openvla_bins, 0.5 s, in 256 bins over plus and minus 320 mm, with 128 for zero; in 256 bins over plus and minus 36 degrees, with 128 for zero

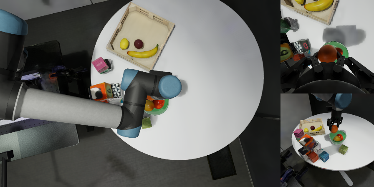R 56 -1 846, -14 7 99, 99 10 14, 64. Camera 990, 0 -8 -100

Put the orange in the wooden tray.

128 127 128 128 128 128 73
